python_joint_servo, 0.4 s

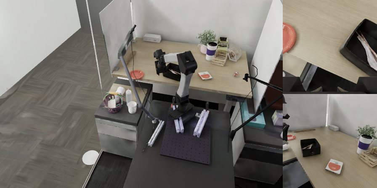R joints -12 86 57 -25 16 14, 335 -111 317, 49 -39 -78, -55 -83 7, 30. Camera -665 928 1354, 58 -48 -66, -65 -76 -1
arm.servo_j([-0.214, 1.506, 0.991, -0.437, 0.282, 0.248])
arm.gripper.move(0.030)

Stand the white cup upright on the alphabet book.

arm.servo_j([-0.117, 1.626, 1.064, -0.378, 0.330, 0.590])
